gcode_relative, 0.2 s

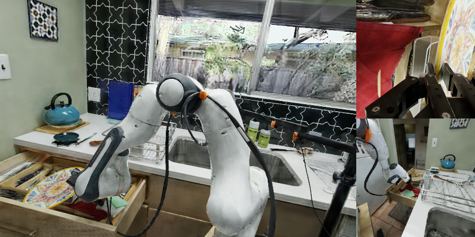R 633 159 -63, 65 15 -74, 61 48 63, 18. Camera -115 481 504, 58 -77 -27, -77 -63 11

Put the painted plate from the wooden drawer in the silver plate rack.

G91 G1 X7.1 Y3.3 Z43.6 A0.9 B-0.1 C0.1 S0.1
